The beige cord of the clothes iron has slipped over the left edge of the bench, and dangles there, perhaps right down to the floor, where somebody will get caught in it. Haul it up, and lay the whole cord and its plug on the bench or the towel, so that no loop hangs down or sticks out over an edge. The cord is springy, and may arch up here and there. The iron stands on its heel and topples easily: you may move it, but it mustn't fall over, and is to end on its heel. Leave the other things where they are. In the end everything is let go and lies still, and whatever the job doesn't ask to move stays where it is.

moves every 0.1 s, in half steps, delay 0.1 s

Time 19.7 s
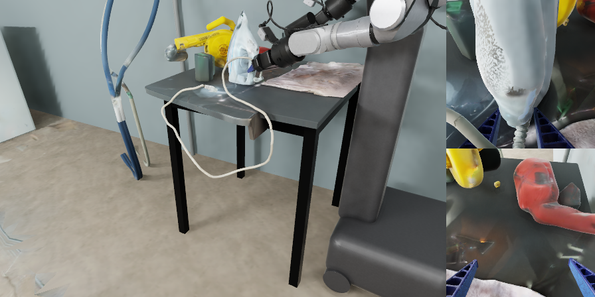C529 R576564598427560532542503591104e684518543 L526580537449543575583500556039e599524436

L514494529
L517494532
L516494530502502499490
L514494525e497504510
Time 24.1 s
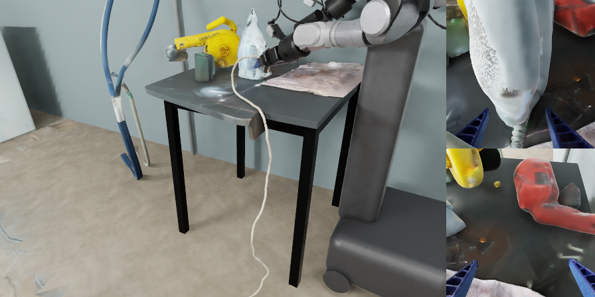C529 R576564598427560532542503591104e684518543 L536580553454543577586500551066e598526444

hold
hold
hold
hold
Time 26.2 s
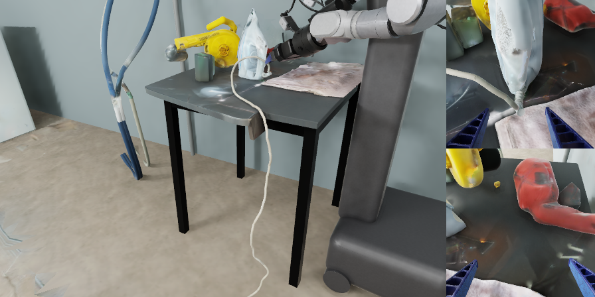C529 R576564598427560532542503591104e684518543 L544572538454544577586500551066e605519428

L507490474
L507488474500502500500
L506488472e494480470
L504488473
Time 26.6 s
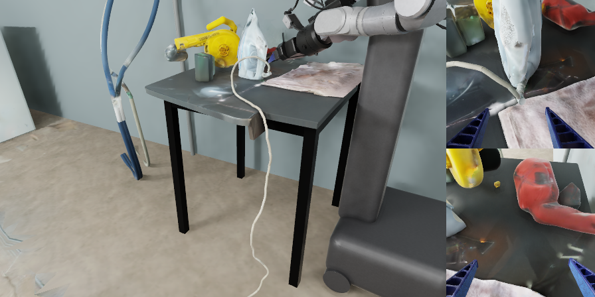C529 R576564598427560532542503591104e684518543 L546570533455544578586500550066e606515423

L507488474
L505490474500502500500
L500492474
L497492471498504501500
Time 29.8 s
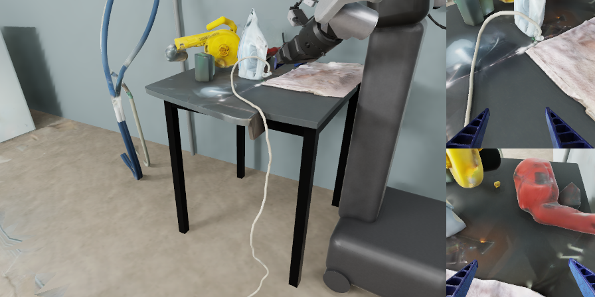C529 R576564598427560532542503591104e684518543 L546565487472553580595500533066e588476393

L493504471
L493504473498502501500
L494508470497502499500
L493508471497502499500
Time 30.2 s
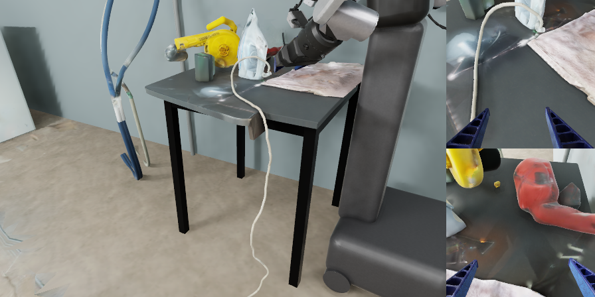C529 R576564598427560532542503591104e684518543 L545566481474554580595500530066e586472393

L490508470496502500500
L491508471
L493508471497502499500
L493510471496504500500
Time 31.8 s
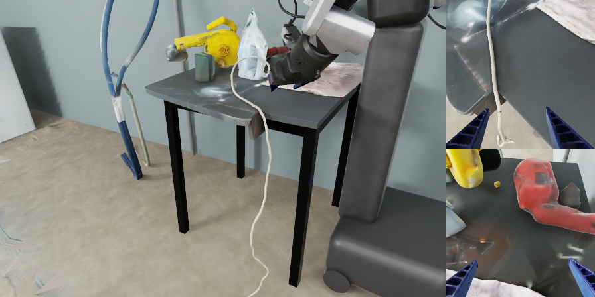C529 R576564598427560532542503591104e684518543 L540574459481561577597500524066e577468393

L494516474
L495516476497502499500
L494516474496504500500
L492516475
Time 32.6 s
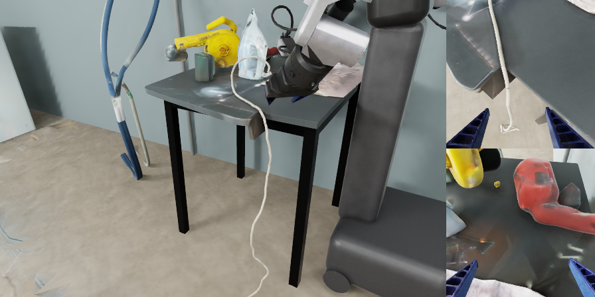C529 R576564598427560532542503591104e684518543 L537580449484565574598500520066e573471394

L495524483497502499500
L494524481
L495522483
L495524483497500499500
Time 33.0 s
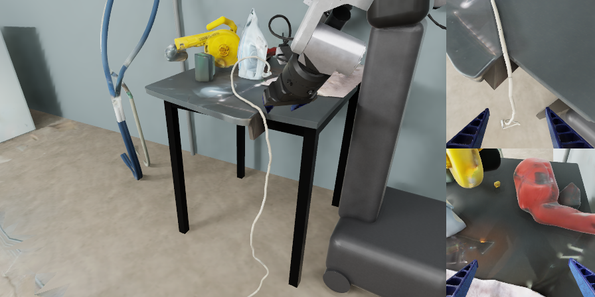C529 R576564598427560532542503591104e684518543 L536584446486567573598500519066e572474395

L495524483
L496522484
L497524488497502499500
L497528493
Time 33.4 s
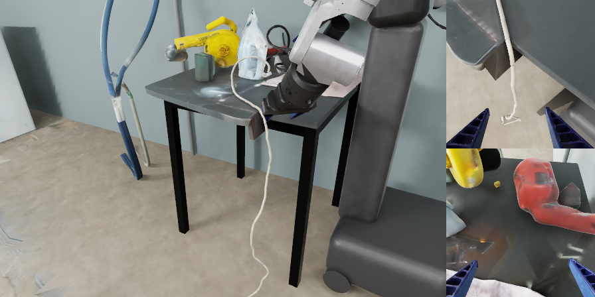C529 R576564598427560532542503591104e684518543 L536589442486568572598500519066e572479396

L497528497
L500528496
L498524494498500501500
L499524496
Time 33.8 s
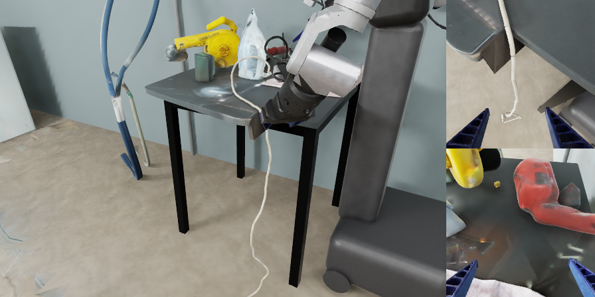C529 R576564598427560532542503591104e684518543 L535594441487569572598500518066e571484398

L499522498
L501518497499500498500
L500516496
L499516498
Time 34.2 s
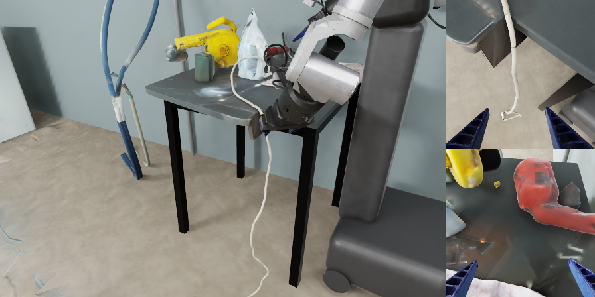C529 R576564598427560532542503591104e684518543 L535598440487569571598500518066e571488400

L500512500
L500510500
L502510499
L503510501498500501500
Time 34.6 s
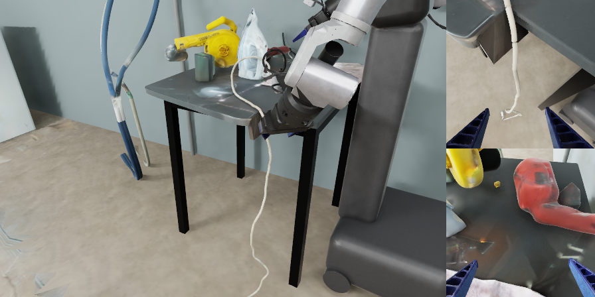C529 R576564598427560532542503591104e684518543 L535600439487569571598500519066e571490401

L501510502
L501510502
L500510500
L502510499
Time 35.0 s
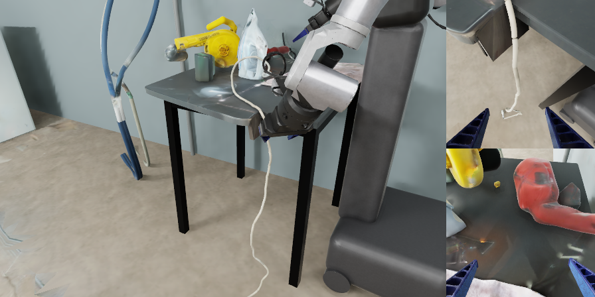C529 R576564598427560532542503591104e684518543 L534602439486570570598500519066e571492402

L503510501
L501512502
L500512500
L500510500
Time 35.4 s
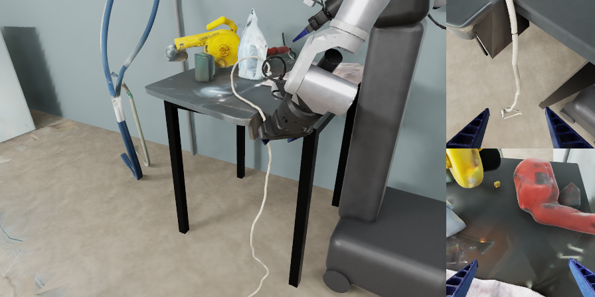C529 R576564598427560532542503591104e684518543 L534604439486570570598500519066e571494403

L502510499497500499500
L503506501
L501502504
hold
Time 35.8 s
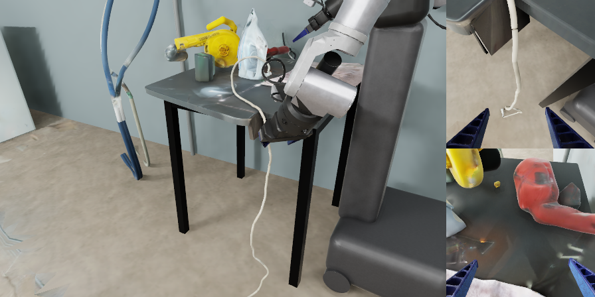C529 R576564598427560532542503591104e684518543 L534606439486571569598500519066e571495404

hold
hold
L500510506498502501479
L499520513497502499479
L499526518497500499488
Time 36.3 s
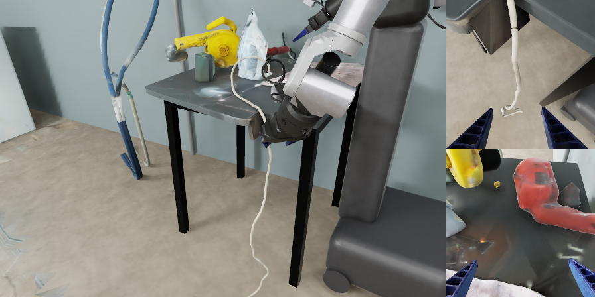C529 R576564598427560532542503591104e684518543 L534607439487571569598500518052e570495404

L498518512
L500518511497500499500
L499522513
L499526520496500500500
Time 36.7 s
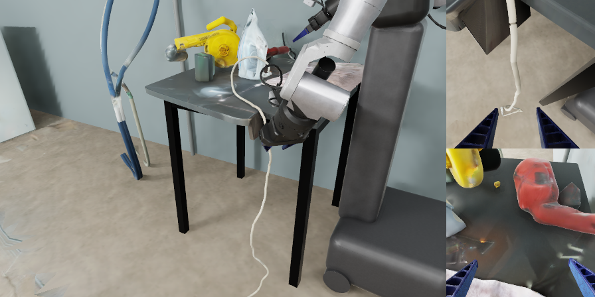C529 R576564598427560532542503591104e684518543 L534611442487573567598500518045e569498406

L499520513
L500516517
L500520515497500499500
L499522513
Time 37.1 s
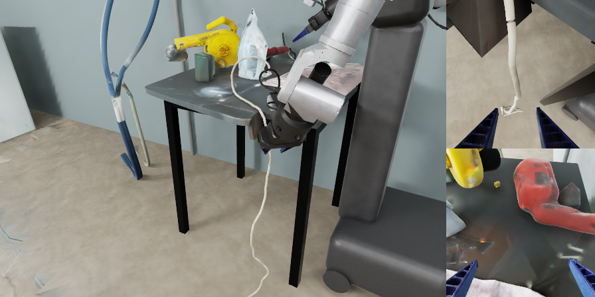C529 R576564598427560532542503591104e684518543 L533615444487575565598500518045e569501409

L497518514497500499500
L500512511
L501510508
L502512510497500499500
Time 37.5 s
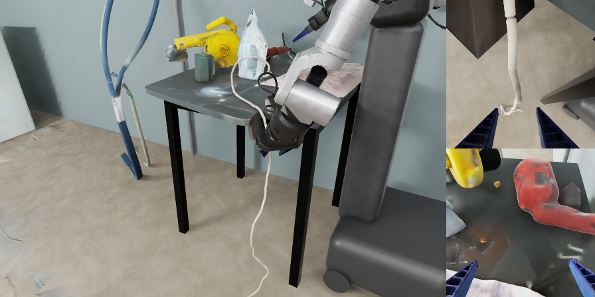C529 R576564598427560532542503591104e684518543 L533618446488576564598500519045e568503411

L500514511
L499512513
L502512510
L501510508497500499500
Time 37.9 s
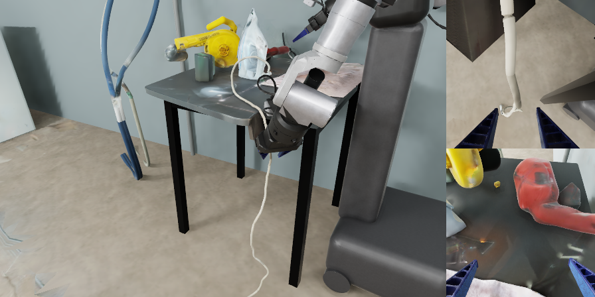C529 R576564598427560532542503591104e684518543 L533621448488577563598500519045e567504412

L500510506
L501506508
L500506506
L500508506
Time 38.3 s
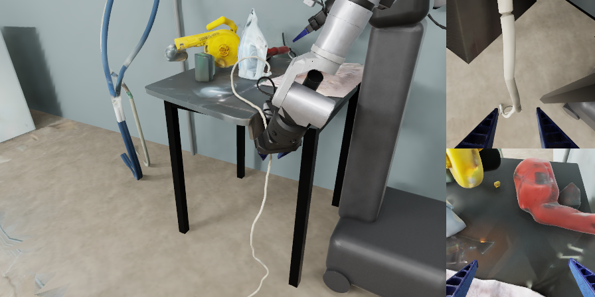C529 R576564598427560532542503591104e684518543 L533622449488578562598500519045e567505414

L501508508
L503510507497502499500
L500510506
L499508509
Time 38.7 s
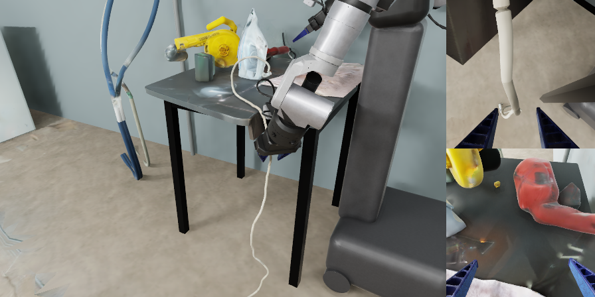C529 R576564598427560532542503591104e684518543 L532624450489578561598500518045e567507415

L501508508
L503508507
L500508506
L501504504498500501460
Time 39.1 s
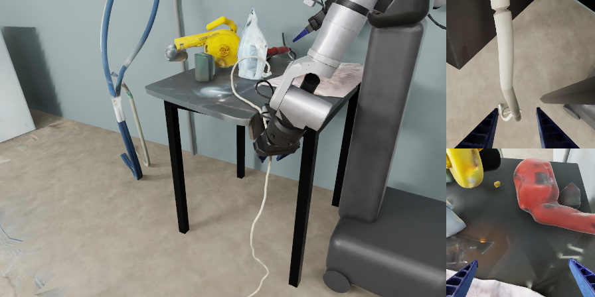C529 R576564598427560532542503591104e684518543 L532625451489578561598500518045e566508416

L501502504498500501460
L503500503500500500469
L503500501500500500489
L503500501500500500494
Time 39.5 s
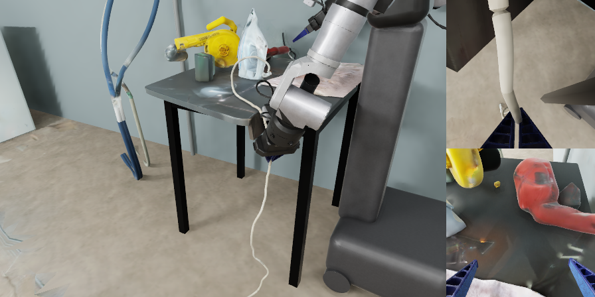C529 R576564598427560532542503591104e684518543 L532626451488579560598500518007e566508416

L500500500502500499494
L500500500500500500494
hold
hold
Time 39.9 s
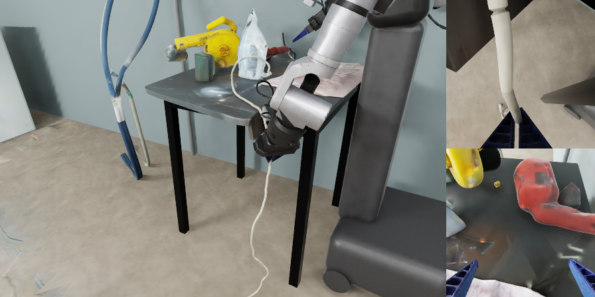C529 R576564598427560532542503591104e684518543 L532626452488579560598500518007e566508417

hold
hold
hold
hold
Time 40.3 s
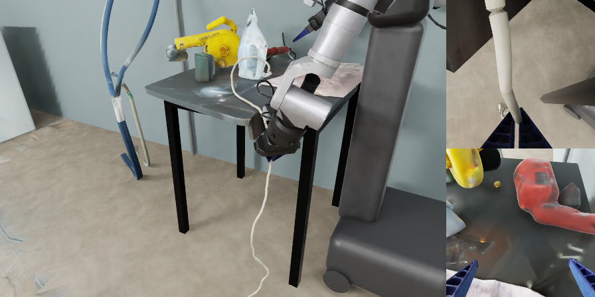C529 R576564598427560532542503591104e684518543 L533626452489579561598500518007e566508416

L499488498502500499494
L500476496
L500470496501500497494
L502470499
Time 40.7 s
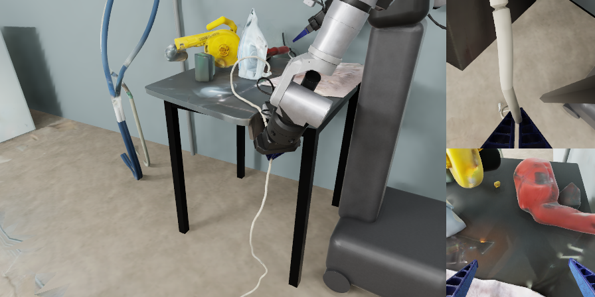C529 R576564598427560532542503591104e684518543 L532623450489579561598500518007e566505414

L504470500504502499494
L508472499
L502470499504500499494
L502470499
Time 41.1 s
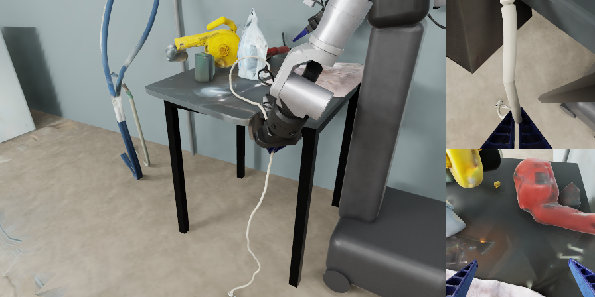C529 R576564598427560532542503591104e684518543 L533617450490578562598499517007e566500409

L502470499503500497494
L504468500
L502468499
L504470499504500499494
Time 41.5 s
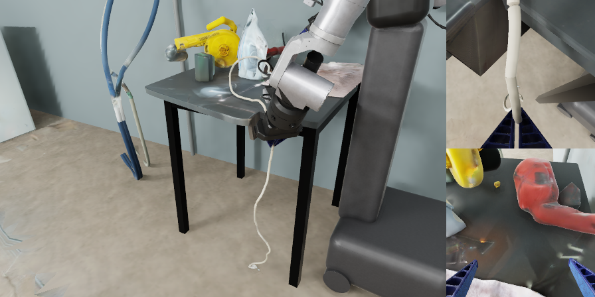C529 R576564598427560532542503591104e684518543 L533611449491577563598497517007e565494406

L502474499
L503474501
L501470504501500497494
L501468504
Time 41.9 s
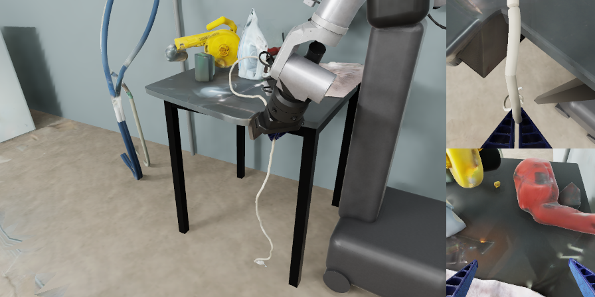C529 R576564598427560532542503591104e684518543 L533606449492577564598496517007e565489403

L500468504504502499494
L502470506
L500470504504500499494
L502470506
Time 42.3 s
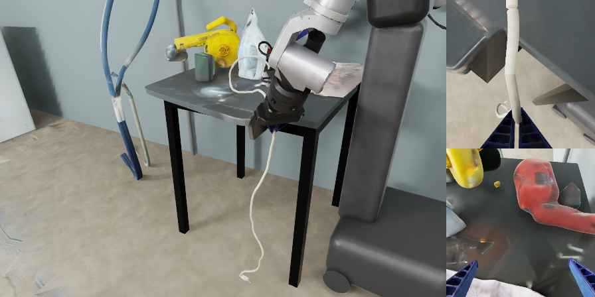C529 R576564598427560532542503591104e684518543 L533600449493576565599495516007e564484401

L501472504503500497494
L503472507
L499470509
L501470513503500497494
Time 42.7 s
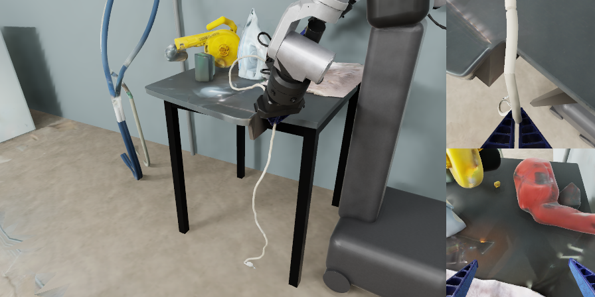C529 R576564598427560532542503591104e684518543 L533594450495575565598493516007e563479400

L500470511
L502470510503502497494
L502470510
L501470513503500497494
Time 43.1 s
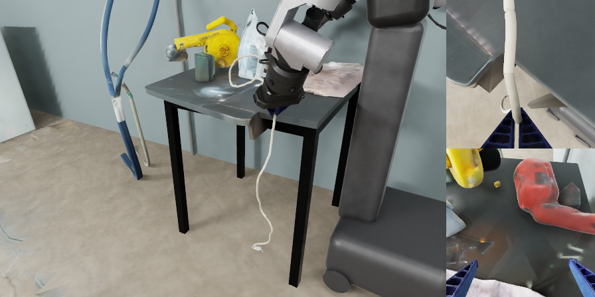C529 R576564598427560532542503591104e684518543 L533589451496575566598491515007e561473399

L502474510
L500474511504500499494
L501472513504500499494
L501470514503502497494
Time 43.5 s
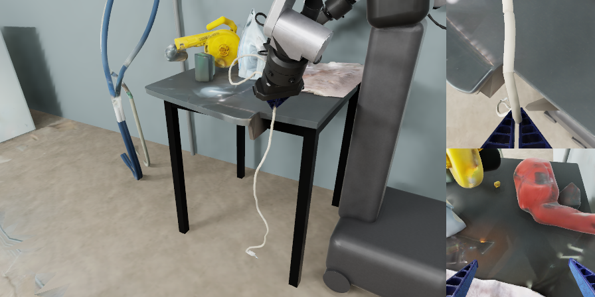C529 R576564598427560532542503591104e684518543 L533583453497574568598490515007e560469399

L501470514
L500470515503500497494
L501472514
L501472514504500499494
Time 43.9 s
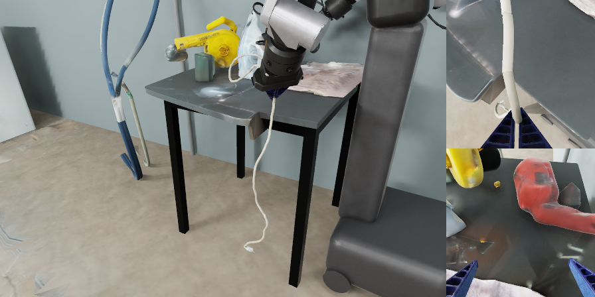C529 R576564598427560532542503591104e684518543 L533578455499573568598488515007e558464399

L501474513504502499494
L503474514503502497494
L503474518503500497494
L506474519503500497494
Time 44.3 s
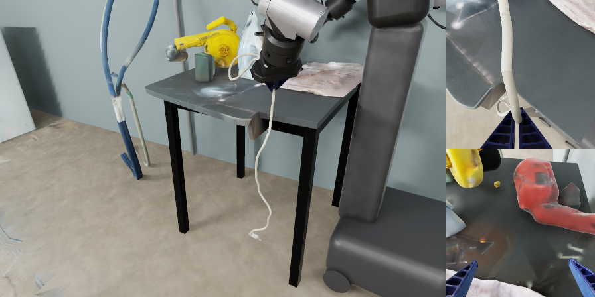C529 R576564598427560532542503591104e684518543 L533573458500572570598486514007e556459400

L506474519503500497494
L506474519503502497494
L506474519
L506474519504502499494
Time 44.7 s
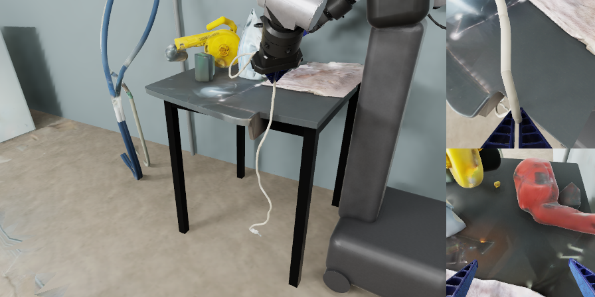C529 R576564598427560532542503591104e684518543 L534568461502571571598484513007e555455401

L505478517503500497494
L507480519503500497494
L509480522502500495494
L512480525502500495494
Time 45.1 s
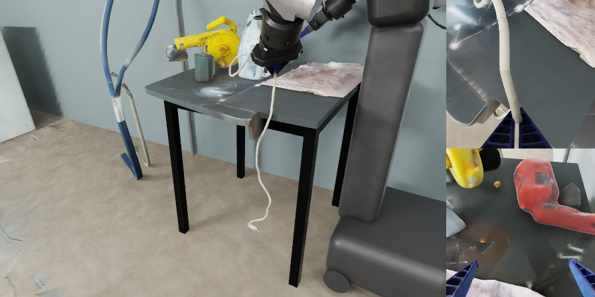C529 R576564598427560532542503591104e684518543 L535563464503570572597482513007e553451402

L512480525502500495494
L514482525502502495494
L512482525502502495494
L510480526501500493494
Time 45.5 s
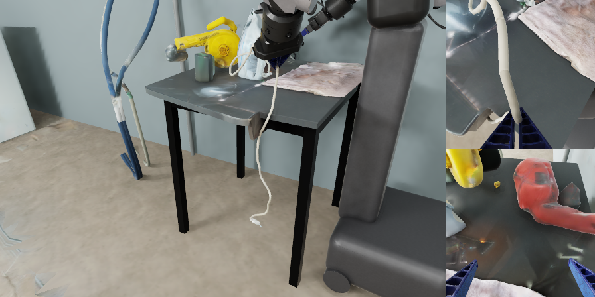C529 R576564598427560532542503591104e684518543 L537560469506569572597479512007e550447405

L511482522502500495494
L513488523502500495494
L517490526501500493494
L516488530501500493494
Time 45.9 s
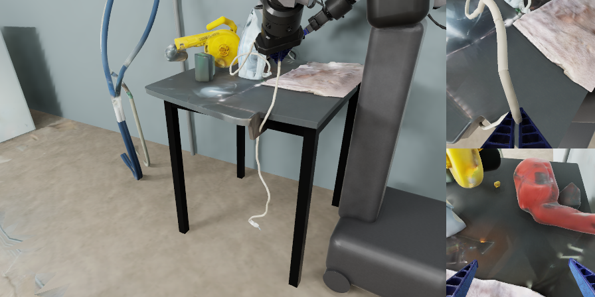C529 R576564598427560532542503591104e684518543 L538557473508568573596475513007e548445407

L518490529501500493494
L518490529501500493494
L518490529501500493494
L517490527501500493494
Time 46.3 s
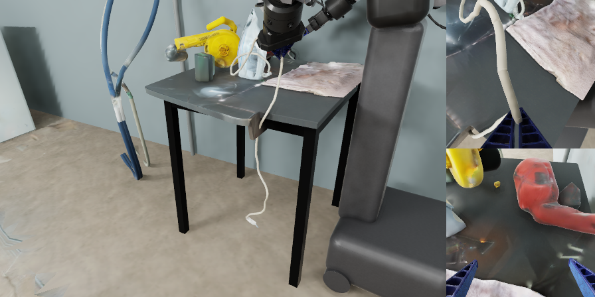C529 R576564598427560532542503591104e684518543 L541556478511568573595470513007e547445407

L515490526502500495494
L517492526502500495494
L519494527501500493494
L520494529501500493494
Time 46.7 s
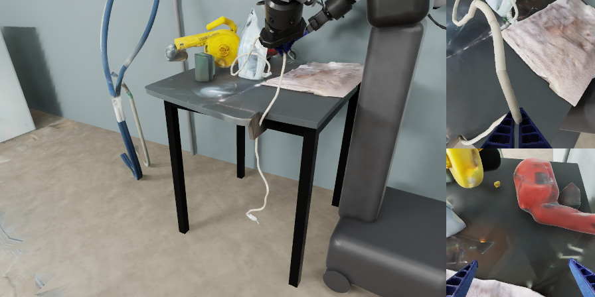C529 R576564598427560532542503591104e684518543 L544555483514567573593467513007e548446407

L519492531502500495494
L521494530502500495494
L521494530503500492494
L521492530503500492494
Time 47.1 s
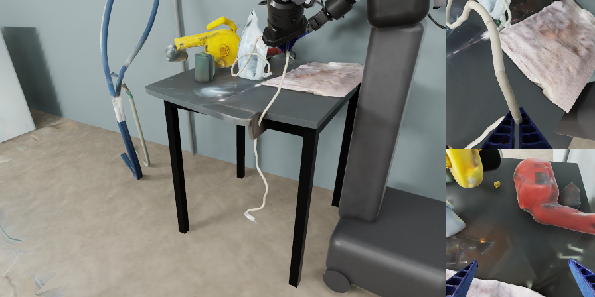C529 R576564598427560532542503591104e684518543 L547554488516567573592463514007e548448406

L517494527502500495494
L520494529502500495494
L520494529501500493494
L523494530501500493494
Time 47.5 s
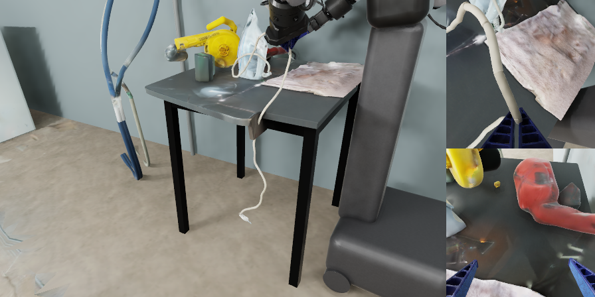C529 R576564598427560532542503591104e684518543 L549554493518566573591460514007e547451406

L521494530501500493494
L523494530501500493494
L523494530501500493494
L523492530501500493494
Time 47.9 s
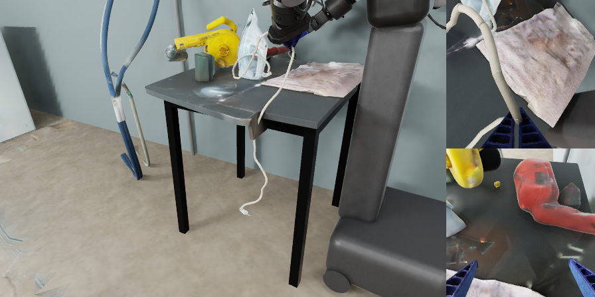C529 R576564598427560532542503591104e684518543 L552553498520566573589456515007e546454407

L519492527502502495494
L521494526502502495494
L522496528501500493494
L523496530503500492494
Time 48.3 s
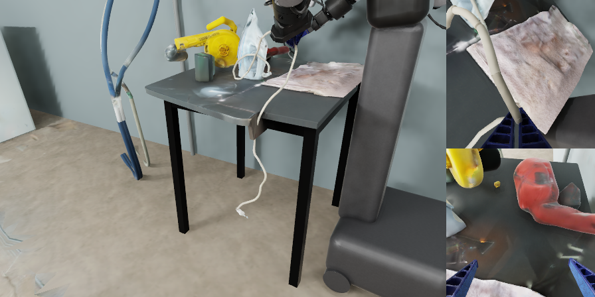C529 R576564598427560532542503591104e684518543 L555553502522565573587453515007e544456408

L523496530501500493494
L522498528501500493494
L524496529501502493494
L524496527501502493494
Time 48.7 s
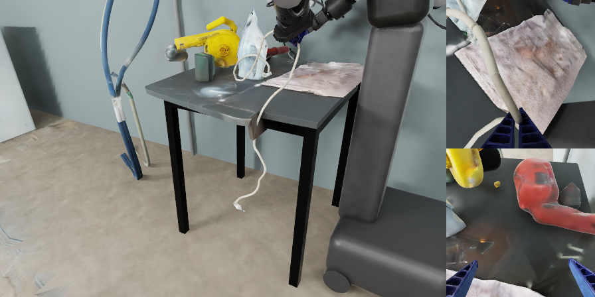C529 R576564598427560532542503591104e684518543 L559553508524563573585449516007e541459411

L521494526502502495494
L520498524500498494494
L521500526498498494494
L524498527496498495494
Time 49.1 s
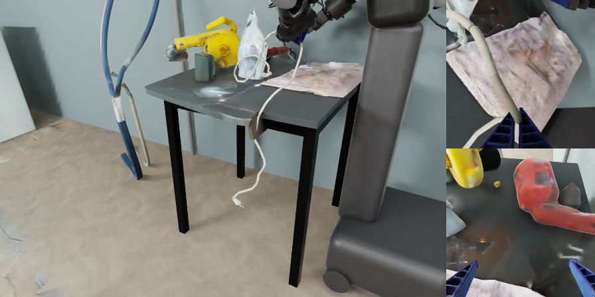C529 R576564598427560532542503591104e684518543 L562553513526563573583446517007e537460416

L524498527
L523498525495500498494
L522498523494500496494
L522500523496498495494
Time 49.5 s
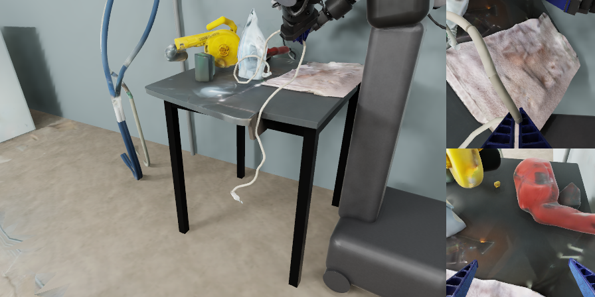C529 R576564598427560532542503591104e684518543 L565553518526564572581445521007e528457427

L522500522496498495494
L523500521496498495494
L522500523496496495494
L522500523494498496494
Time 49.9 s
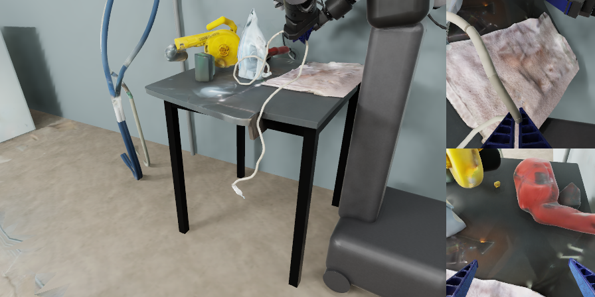C529 R576564598427560532542503591104e684518543 L568553522525566571579443525007e525458434

L522500523494498496494
L523500525494496496494
L525500525494496496494
L522500523494498496494
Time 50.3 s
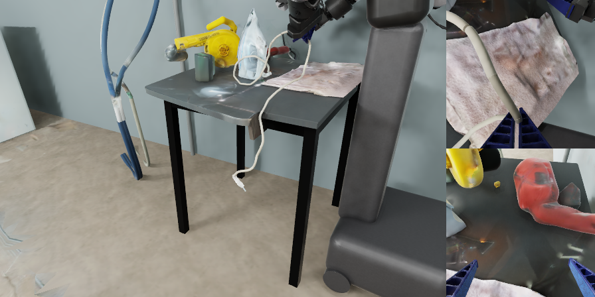C529 R576564598427560532542503591104e684518543 L571554527524569568576443531007e522460441

L521500520e497520519
L519502520497498497494e497526514
L520502524496496495494
L523502525494496496494
